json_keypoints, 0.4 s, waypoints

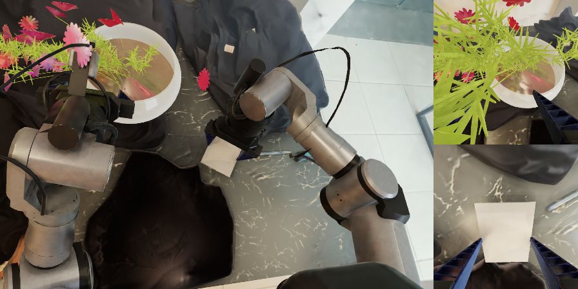R 470 -114 39, 0 1 -100, -50 -86 -1, 90. L 540 221 221, 80 -12 -58, -14 -99 1, 103. Camera 161 196 851, 35 -31 -88, -12 -95 29
{"right": {"points": [470.0, -114.8, 159.0, 497.6, -66.4, 39.5, 442.7, -161.1, 38.6]}, "left": {"points": [444.0, 235.3, 290.8, 531.6, 159.9, 221.1, 549.2, 282.0, 220.3]}}

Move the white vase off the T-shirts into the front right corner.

{"right": {"points": [472.6, -112.9, 140.9, 496.5, -71.7, 20.8, 448.7, -154.5, 20.9]}}
